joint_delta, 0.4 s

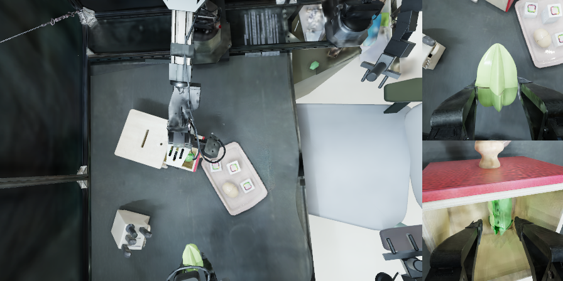R joints -12 12 23 -7 42 -77, 99 -64 59, 12 22 -97, 31 92 24, 37. L joints 11 -44 49 3 49 -5, 57 223 204, 14 -56 -82, -97 -24 0, 43. Camera -1 -1 810, -1 -12 -99, -100 7 0

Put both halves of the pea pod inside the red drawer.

R574371491521640499499 L485656402511516378489
